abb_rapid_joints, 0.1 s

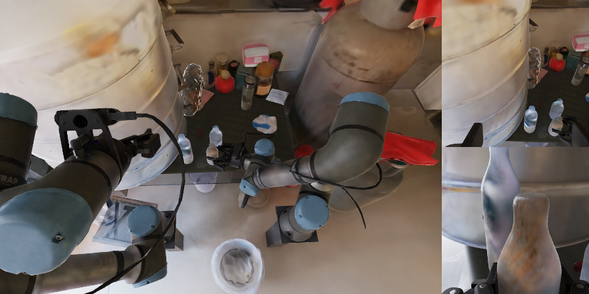R joints -29 -96 -143 -134 -96 179, 325 59 610, 39 90 -21, 92 -40 0, 56. L joints -170 -52 -76 -135 140 -79, 85 225 1171, 78 3 -62, 3 -100 -1, 88. Camera -193 40 1600, 48 -2 -87, -4 -100 0
T_ROB_R: MoveAbsJ [-28.8,-96.1,-143.4,-134.1,-95.6,178.8], vmax, fine, tool0;
T_ROB_R: g_MoveTo 55.8;
T_ROB_L: MoveAbsJ [-170.1,-51.9,-75.6,-134.9,139.6,-79.0], vmax, fine, tool0;
T_ROB_L: g_MoveTo 87.6;

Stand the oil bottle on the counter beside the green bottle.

T_ROB_R: MoveAbsJ [-28.8,-96.8,-143.6,-133.3,-95.7,178.9], vmax, fine, tool0;
T_ROB_R: g_MoveTo 16.0;
